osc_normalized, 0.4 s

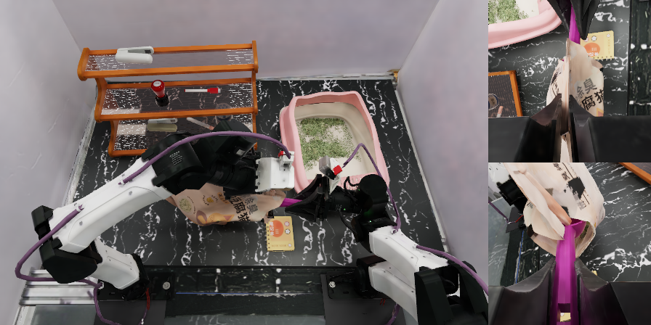R 173 -103 155, 16 99 -3, 93 -16 -33, 20. L 161 -9 284, 17 -65 -74, -96 4 -26, 6. Camera -166 10 934, 51 1 -86, 0 -100 -1

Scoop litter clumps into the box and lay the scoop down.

[-0.049, -0.048, 0.040, -0.033, -0.103, -0.021, 1.00, -0.032, 0.044, 0.022, -0.077, -0.032, 0.021, 1.00]
